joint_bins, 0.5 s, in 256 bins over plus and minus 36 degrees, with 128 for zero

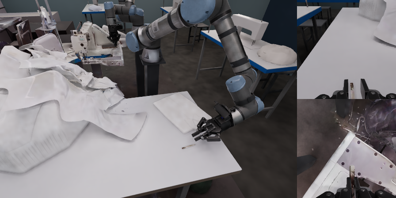R joints -26 -92 -148 -24 95 -61, 247 -55 136, -4 13 -99, 83 56 4, 7. L joints 37 -150 -82 -88 40 146, -62 946 28, 90 8 -42, 9 -100 0, 22. Camera 251 1348 616, -17 -77 -62, -98 21 0

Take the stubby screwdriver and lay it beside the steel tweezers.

125 163 155 94 152 215 0 128 128 128 128 128 128 63
